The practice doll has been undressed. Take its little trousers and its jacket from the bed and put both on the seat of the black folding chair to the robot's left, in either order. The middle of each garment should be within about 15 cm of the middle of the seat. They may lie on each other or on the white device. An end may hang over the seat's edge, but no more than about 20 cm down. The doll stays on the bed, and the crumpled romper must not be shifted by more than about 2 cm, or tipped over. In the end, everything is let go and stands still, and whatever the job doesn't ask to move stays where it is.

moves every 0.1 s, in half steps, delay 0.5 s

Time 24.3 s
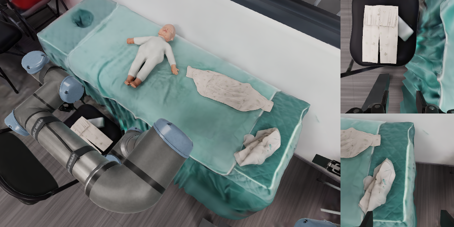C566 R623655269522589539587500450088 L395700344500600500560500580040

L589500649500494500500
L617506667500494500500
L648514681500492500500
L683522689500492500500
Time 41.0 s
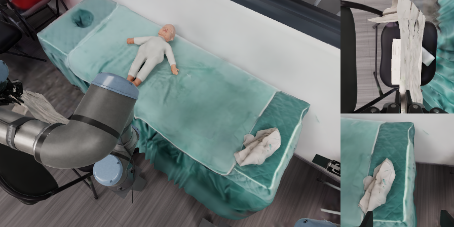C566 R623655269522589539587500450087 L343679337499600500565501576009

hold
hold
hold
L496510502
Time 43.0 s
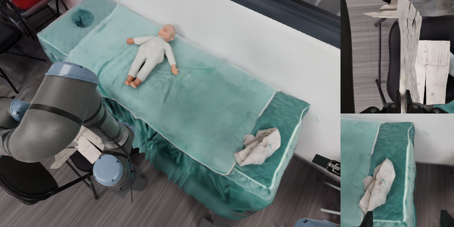C566 R623655269522589539587500450087 L329733326500600500566500575009

L502512498
L500506500
hold
hold
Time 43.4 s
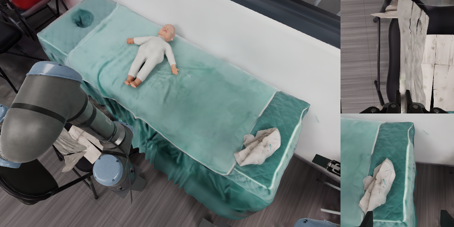C566 R623655269522589539587500450087 L332750322500600500566500575009

hold
L520520535
L576558606
L637594669
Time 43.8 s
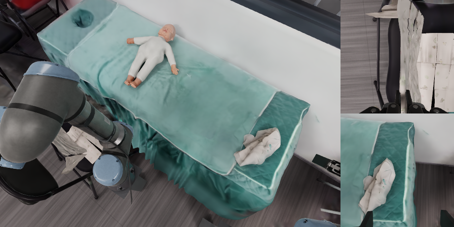C566 R623655269522589539587500450087 L333752321500600500566500575009

L629586652
L634582641
L596554592
L564534558
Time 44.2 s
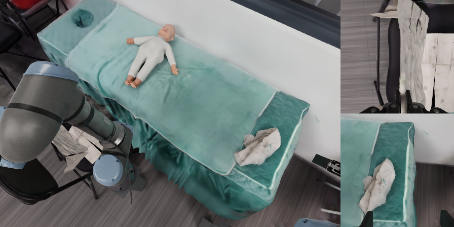C566 R623655269522589539587500450087 L333753322500600500566500575009

L537518530
L520508514
L511504507
L506502503
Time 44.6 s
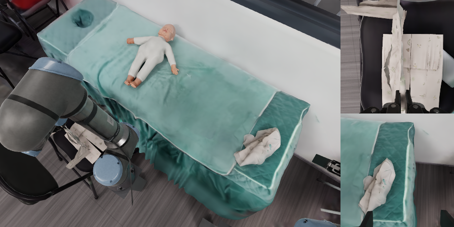C566 R623655269522589539587500450087 L347763340500600500566500575009

hold
hold
L496498498
L496498498
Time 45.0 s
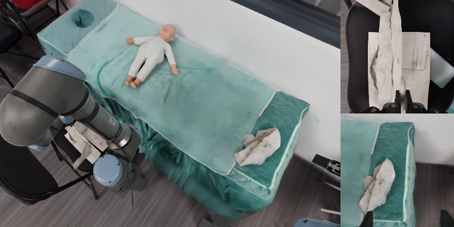C566 R623655269522589539587500450087 L353766346500600500566500575009

L496498498
L496498498
L496498498
L496498500
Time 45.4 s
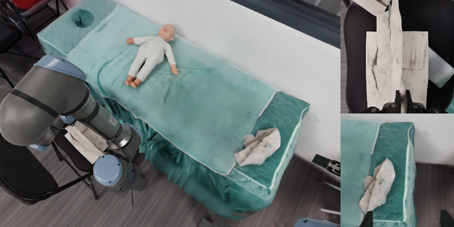C566 R623655269522589539587500450087 L354767346500600500566500575009

hold
hold
hold
hold
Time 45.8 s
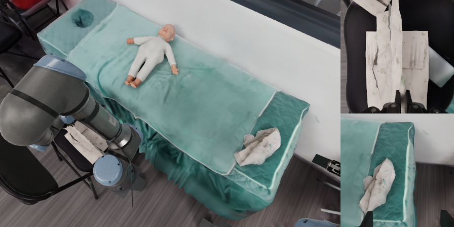C566 R623655269522589539587500450087 L354767346500600500566500575009

L520526535
L569588601
L630652660
L622642645
